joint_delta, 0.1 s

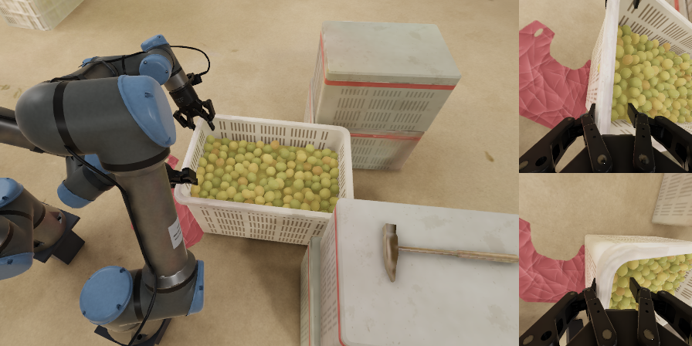R joints -61 -114 -91 -85 70 15, 545 -17 281, -1 -47 -88, 51 -76 40, 56. L joints -136 -89 -139 -13 99 -69, 344 -116 283, 49 -13 -86, 51 -76 41, 56. Camera 42 -585 1073, 48 32 -82, 56 -83 0

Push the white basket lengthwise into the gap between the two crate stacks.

R495501501498497496500 L498500506494501498500
